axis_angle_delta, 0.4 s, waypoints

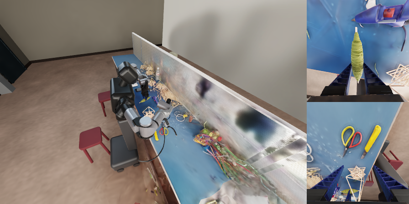R 273 -254 130, -5 17 -98, -97 -25 0, 95. L 246 201 61, 1 1 -100, 39 -92 0, 35. Camera 28 -843 993, 22 70 -68, 95 -31 0

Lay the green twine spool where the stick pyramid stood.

right position: 0.0 0.0 0.0; rotation: -0.79 -0.42 0.44 0.1; gripper: 9.6
left position: 0.7 9.4 0.4; rotation: -0.54 -0.61 -0.58 0.3; gripper: 0.0
